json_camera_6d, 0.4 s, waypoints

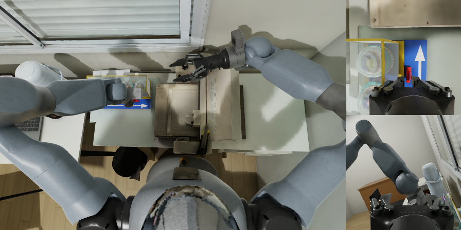R 1 -149 692, -97 25 6, -17 -80 58, 73. L -201 -78 1012, 5 3 100, 0 100 -3, 15. Camera 1002, -5 -22 -97
{"right": {"position": [0.001, -0.149, 0.692], "rotation": [-0.186, -0.553, -0.812, -0.168, -0.796, 0.581], "gripper": 0.073}, "left": {"position": [-0.201, -0.078, 1.012], "rotation": [0.999, 0.001, -0.047, -0.003, 1.000, -0.031], "gripper": 0.015}}

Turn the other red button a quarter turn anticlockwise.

{"right": {"position": [0.001, -0.149, 0.692], "rotation": [-0.187, -0.553, -0.812, -0.168, -0.796, 0.581], "gripper": 0.074}, "left": {"position": [-0.200, -0.077, 1.013], "rotation": [0.999, 0.010, -0.043, -0.011, 0.999, -0.032], "gripper": 0.002}}
